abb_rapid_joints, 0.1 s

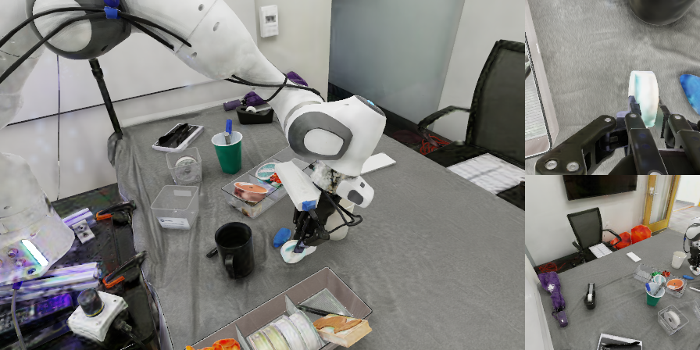R joints -26 48 1 -88 -6 113 -11, 523 -268 51, -40 8 -91, 20 98 0, 19. Camera 244 -727 617, 34 75 -57, 89 -45 -6
MoveAbsJ [-26.0,48.0,1.2,-88.3,-6.3,112.9,-11.4], vmax, fine, tool0;
g_MoveTo 19.0;

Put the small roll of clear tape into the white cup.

MoveAbsJ [-25.9,47.1,1.1,-88.4,-6.5,111.9,-11.5], vmax, fine, tool0;
g_MoveTo 0.2;
